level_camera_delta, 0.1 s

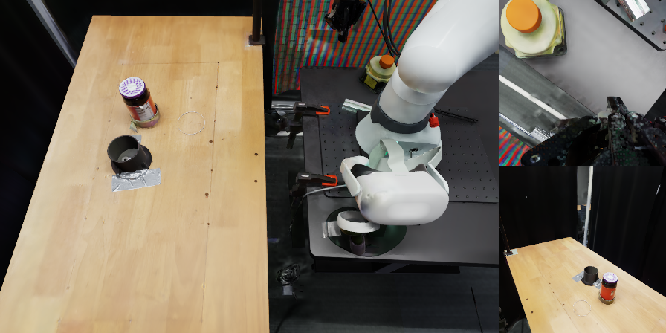R 269 629 740, 13 97 -21, -83 -1 -56, 2. Camera 761, 1 89 46, 100 -1 0

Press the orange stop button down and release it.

R547502494491510496501
